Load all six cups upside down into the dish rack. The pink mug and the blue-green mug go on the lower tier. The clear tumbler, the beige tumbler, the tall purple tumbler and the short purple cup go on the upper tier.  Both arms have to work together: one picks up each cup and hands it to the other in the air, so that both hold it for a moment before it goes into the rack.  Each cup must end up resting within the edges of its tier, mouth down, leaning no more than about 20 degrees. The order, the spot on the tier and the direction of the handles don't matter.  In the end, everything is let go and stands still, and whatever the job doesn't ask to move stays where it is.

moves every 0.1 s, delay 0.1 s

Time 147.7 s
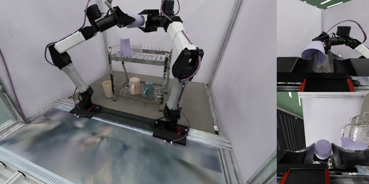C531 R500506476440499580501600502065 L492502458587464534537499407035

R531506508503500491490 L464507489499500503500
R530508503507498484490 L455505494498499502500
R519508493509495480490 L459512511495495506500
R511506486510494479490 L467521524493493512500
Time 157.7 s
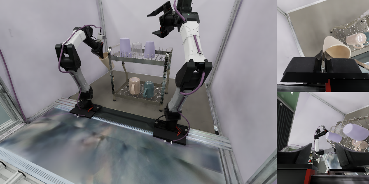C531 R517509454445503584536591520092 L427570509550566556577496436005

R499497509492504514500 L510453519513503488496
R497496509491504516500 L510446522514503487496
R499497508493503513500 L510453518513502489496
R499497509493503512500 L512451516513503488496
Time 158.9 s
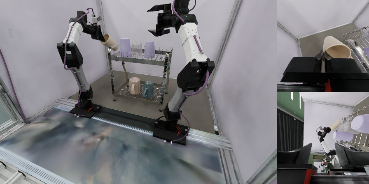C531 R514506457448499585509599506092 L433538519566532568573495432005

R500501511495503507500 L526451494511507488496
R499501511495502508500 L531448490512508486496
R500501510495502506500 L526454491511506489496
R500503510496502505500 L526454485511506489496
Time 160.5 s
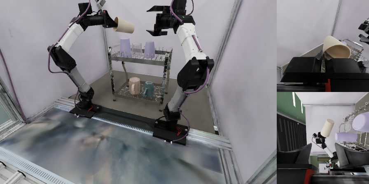C531 R513506461450500587500600500092 L464510497588493547547495412005

R500500498 L520476479507502487496
R500500498 L526478473507505486496
R500500498 L519479480506503488496
L514479484506501488496
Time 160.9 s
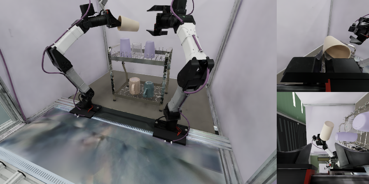C531 R513506460450500587500600500092 L473508487592484537537497407005

L511478486506500488496
L513482484506501488496
L512482484505501489496
L506481491505499490496
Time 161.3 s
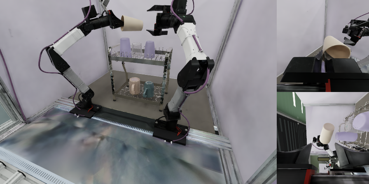C531 R513505460450500587500600500092 L479508480592478531532498405005

L504481493504498491496
L502482494504498491496
L503484493503499492496
L502485494503499492496
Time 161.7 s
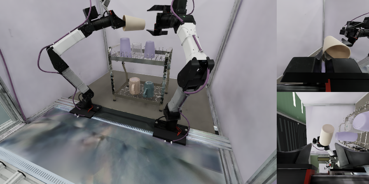C531 R513505460450500587500600500092 L481507478592474529530499405005

L502485494503499492496
L503486493503499492496
L502485494503499493496
L500485497502498493496
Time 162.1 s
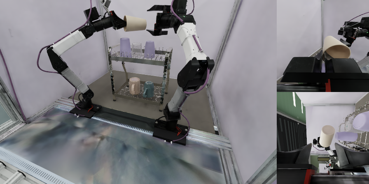C531 R513505460450500587500600500092 L483507475592472527528500404005

L497484500502498493496
L497485500501498494496
L497486500501498494496
L497487499501498494496
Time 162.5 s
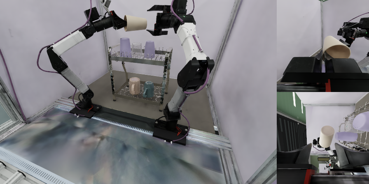C531 R513505460450500587500600500092 L484506474592471526528501404005

L497488500501498495496
L498491500501499496496
L498495500
L499497500
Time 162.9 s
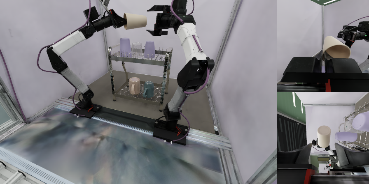C531 R513506460450500587500600500092 L483503475590466528530501404005

hold
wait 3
R493500507
R487499515
R480499523
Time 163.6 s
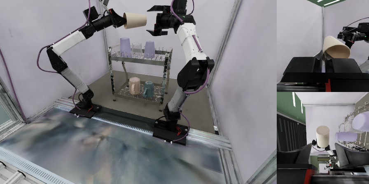C531 R512506460450500586500600500092 L483503475590465528530501405005

R479496528502502500500
R487491523504503500500
R492486520505504501500
R497480512507504501500
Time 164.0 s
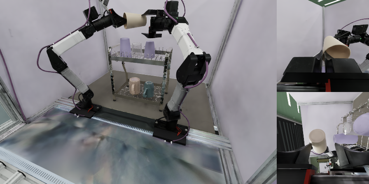C531 R506511469448505585502600495092 L483503475589465529531500405005

R495481512507503501500 L501500497
R495484512506502501500 L501500498
R496485509505502501500
R497486508504501501500
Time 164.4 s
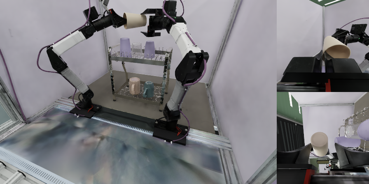C531 R505509473450503586501600497092 L483503475589466529531500405005

R496486507504501501500
R496486507505501501500
R496486506505501501500
R497486505505501501500
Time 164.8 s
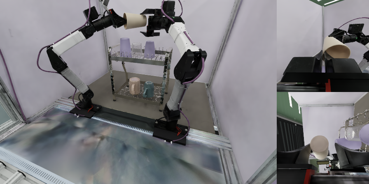C531 R504509476450504586502600497092 L483503475590466528530500405005

R498485503505501501500
R498485501505501501500
R499485499505501501460
R499485499505501501460
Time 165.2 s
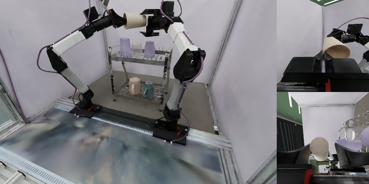C531 R503509477450503586501600497086 L483504475590466528530500405005

R499488499503501501460 L500497500
R498493499501501501460 L499495500
R498494499501501501460 L499496500
R498495499501501501460 L499497500
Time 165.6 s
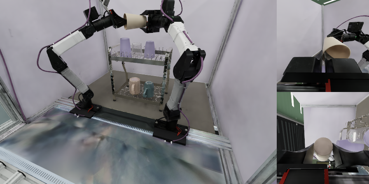C531 R503507477450501587502600500066 L483504474590467527529501404005

R499496500
R499497500
R499498501
hold
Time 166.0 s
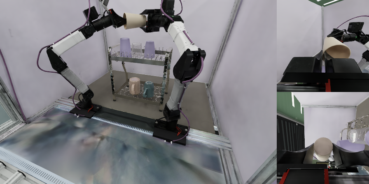C531 R503506477451500587502600501066 L483503474590466527529501404005

hold
L500500501499500500532
L501500501499500500532
L501501501499500501527
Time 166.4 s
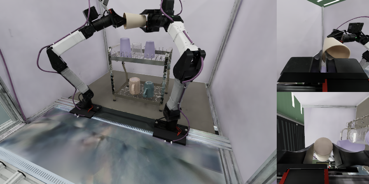C531 R502506477451501587502600500066 L483502474589464527529501404021

R503496498 L501505502
R504495496 L502507502499499503500
R504495496 L501507502499499503500
R503495496 L501507502499499503500
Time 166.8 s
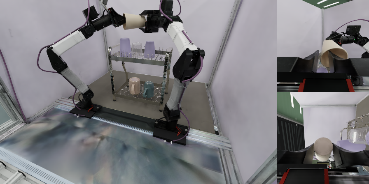C531 R502507478451501587501600499066 L483501474589463527529500404036

R502495495 L501507502499500503500
R502496496 L501505501
R514497500 L492503497
R525498505501500498490 L483501493
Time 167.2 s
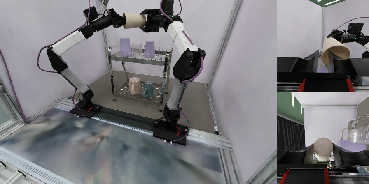C531 R502506477451500587500600501066 L483503474590466528529500404036

R531500502503500491490 L476499490
R528499495505499485490 L471497489
R516501484507497478490 L474499490
R509506481506498473490 L479503492
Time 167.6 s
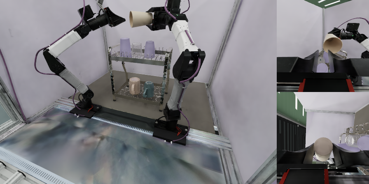C531 R513503478456497590504600505066 L477501472589465529531500405036

R505514481505499470490 L485507494498502503540
R505516480505500469490 L487507493498502503540
R505519481504501469490 L490504493498502503540
R505519481504502468490 L490500494499502502518
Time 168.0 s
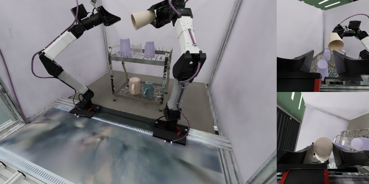C531 R516499470455497589529594517066 L469500470589464529532501405077

R505517479505503468490 L489495495499502501513
R507516479506504468490 L488492494
R508518481505504468490 L488492493
R510518483505505468490 L490493492
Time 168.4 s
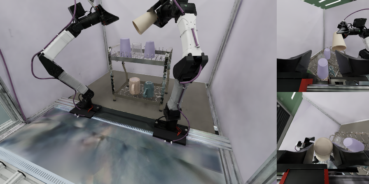C531 R517499463457500590553581525066 L466499469589465530532500405091

R511518485505505468490 L491496493
R511520486505505467490 L492496493
R513521488504506467490 L492496493
R513520489505506467490 L492495493
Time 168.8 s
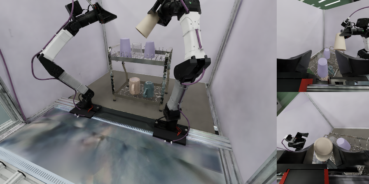C531 R519500457460501592572562531066 L463497469589466529531500405091

R514521493504506468490 L492496493
R515522497503506468490 L493497493
R514525503502506470490 L495498495
R512527509501505471490 L497498495
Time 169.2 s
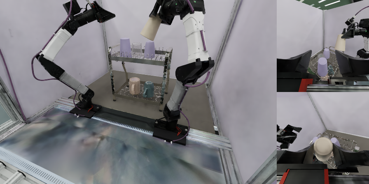C531 R522501452464503593586539532066 L462496468589466529531500405091

R510530513499504474490 L498499496
R508531516499504476490 L498499497
R505531518498503480490 L498500497
R504530519499503482490 L498500497
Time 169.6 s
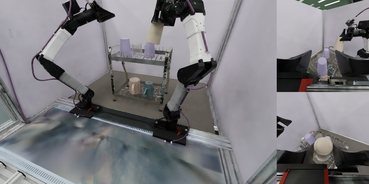C531 R525507453469508595594519529066 L461496467589466529531500405091

R503526518499502485490 L498499498
R503524517500502487490 L499499498
R502523515500502489490
R502525515500502490490
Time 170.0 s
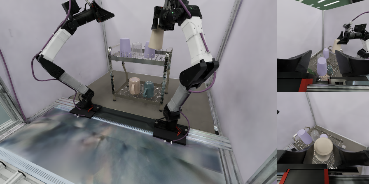C531 R526514456471513595596508528066 L461495467590466528530500405091

R502525513500501491490
R502525512500501492490
R501525511500501494490
R501525510499501495490
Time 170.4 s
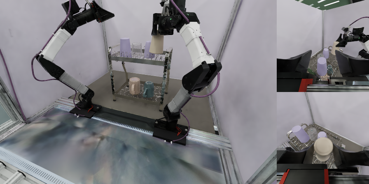C531 R526521457472515595596502528066 L461495467590466528530500405091

R500524510499501496490
R500522510499501497490
R500521510499501497490
R500519509499501497490
